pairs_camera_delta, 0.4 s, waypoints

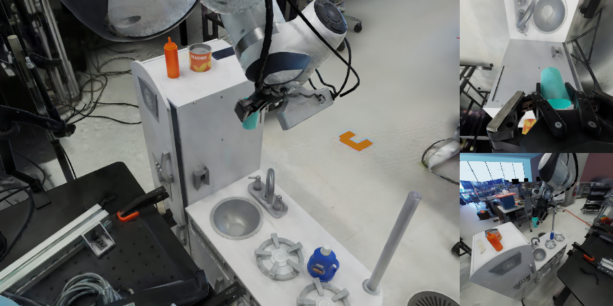R 48 -96 892, -33 35 87, -76 44 -47, 47. Camera 924, 0 -74 -67

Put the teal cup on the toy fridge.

position x=-57 y=-113 z=+18 rotation rx=-1.2 ry=+0.5 rz=+0.7 grip=-40
